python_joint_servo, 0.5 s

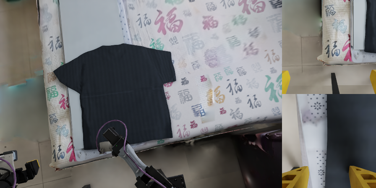R joints 35 108 64 -36 -15 -52, 270 -37 36, -2 30 -95, 100 -3 -2, 45. L joints 13 78 97 -84 6 11, 276 322 326, 45 -1 -89, 0 -100 1, 93. Camera 285 -187 1200, 21 -5 -98, -20 -98 1
right.servo_j([0.615, 1.892, 1.125, -0.634, -0.255, -0.904])
right.gripper.move(0.045)
left.servo_j([0.218, 1.358, 1.699, -1.458, 0.112, 0.190])
left.gripper.move(0.093)

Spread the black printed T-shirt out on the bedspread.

right.servo_j([0.628, 1.903, 1.107, -0.579, -0.257, -0.878])
